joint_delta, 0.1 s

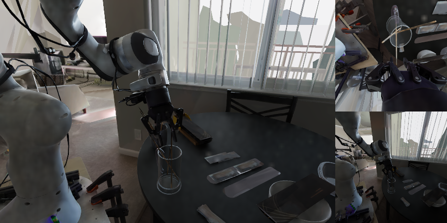R joints 30 -26 -26 -158 -44 121 143, 350 -65 234, -2 -43 -90, 95 -27 12, 43. Camera 52 -504 562, 51 76 -39, 83 -56 1

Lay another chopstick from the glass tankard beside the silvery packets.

R489514490481478546515499
